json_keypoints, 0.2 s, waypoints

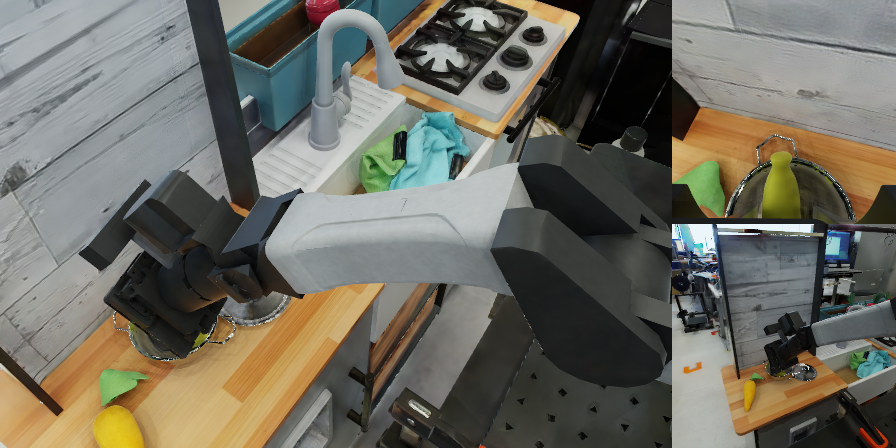R 635 168 19, 63 26 -73, 30 -95 -8, 48. Camera 299 310 603, 37 -50 -78, -80 -60 0
{"arm": {"points": [558.6, 136.5, 106.7, 624.2, 200.6, 22.0, 645.0, 135.6, 16.7]}}

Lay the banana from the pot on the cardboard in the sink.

{"arm": {"points": [559.7, 138.8, 110.4, 625.9, 203.1, 26.6, 647.0, 138.3, 21.3]}}
